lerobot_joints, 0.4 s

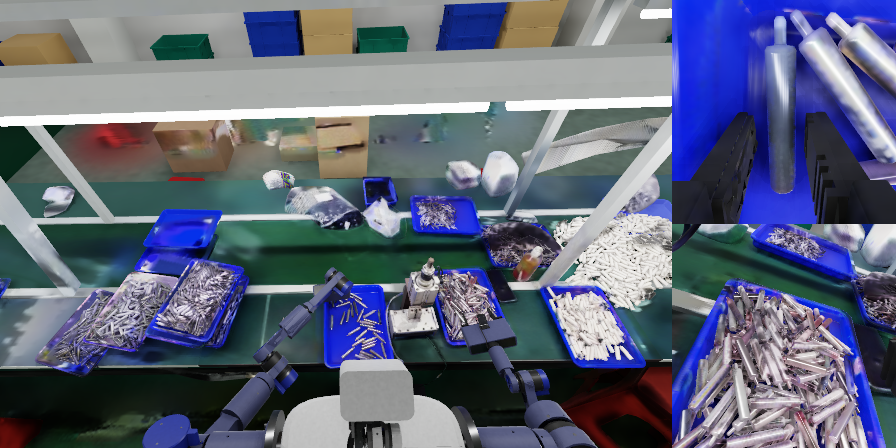R joints -123 65 116 -144 27 46 -7, 456 -439 194, 93 -2 -36, 9 -95 28, 82. L joints 32 113 -45 -34 -20 84 -51, 615 94 31, 16 2 -99, 13 -99 0, 18. Camera -92 42 1310, 67 2 -74, -1 -100 -3
{"right_j1.pos": -123.0, "right_j2.pos": 64.7, "right_j3.pos": 115.6, "right_j4.pos": -143.8, "right_j5.pos": 26.8, "right_j6.pos": 46.1, "right_j7.pos": -7.0, "right_grip.pos": 100, "left_j1.pos": 31.8, "left_j2.pos": 112.5, "left_j3.pos": -45.5, "left_j4.pos": -33.7, "left_j5.pos": -20.0, "left_j6.pos": 84.3, "left_j7.pos": -50.6, "left_grip.pos": 22}

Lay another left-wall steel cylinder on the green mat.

{"right_j1.pos": -123.0, "right_j2.pos": 64.7, "right_j3.pos": 115.6, "right_j4.pos": -143.8, "right_j5.pos": 26.8, "right_j6.pos": 46.1, "right_j7.pos": -7.0, "right_grip.pos": 100, "left_j1.pos": 31.4, "left_j2.pos": 113.4, "left_j3.pos": -45.2, "left_j4.pos": -31.2, "left_j5.pos": -19.8, "left_j6.pos": 82.4, "left_j7.pos": -50.6, "left_grip.pos": 23}
